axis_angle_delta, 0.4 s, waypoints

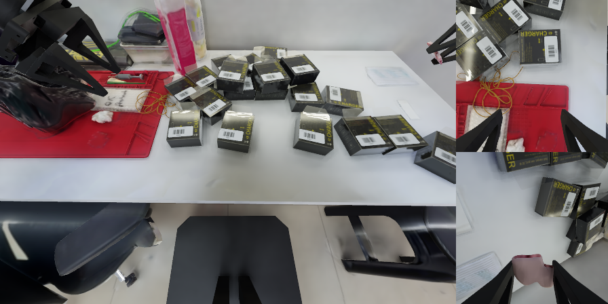R 551 -425 134, 15 51 -85, 4 86 52, 40. L 462 241 140, 0 -46 -89, -100 -3 1, 64. Base. Camera 220 24 299, 49 0 -87, 0 -100 0

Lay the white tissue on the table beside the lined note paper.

right position: 2.2 -8.1 -4.3; rotation: -0.98 -0.05 -0.18 18.6; gripper: 3.6
left position: 1.0 4.4 -2.2; rotation: 0.99 0.07 0.12 9.4; gripper: 6.5
base: 0.0 0.0 0.0
